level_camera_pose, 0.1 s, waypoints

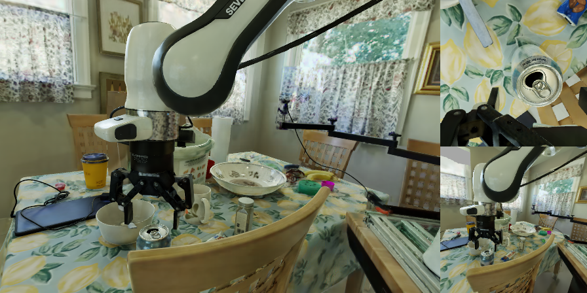R -110 246 397, 0 100 0, 100 0 -7, 87. Camera 384, 2 21 98, 100 -7 0
R472562349500600500600500493087

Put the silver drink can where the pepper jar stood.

R473568350500600500600500494088
